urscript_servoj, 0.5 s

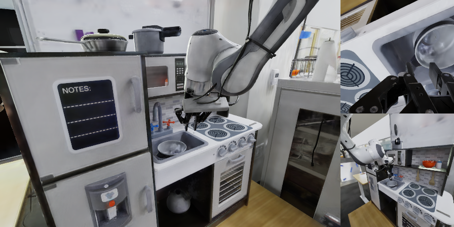R joints -50 31 43 -123 -65 154 70, 623 -56 90, 33 -12 -94, 43 90 3, 30. Camera 157 332 342, 80 -51 -30, -55 -84 -4
servoj([-0.8664, 0.5406, 0.7504, -2.1506, -1.1429, 2.6894, 1.2178])
rq_move(170)

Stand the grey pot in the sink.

servoj([-0.9071, 0.4108, 0.7763, -2.2603, -1.0314, 2.7075, 1.1386])
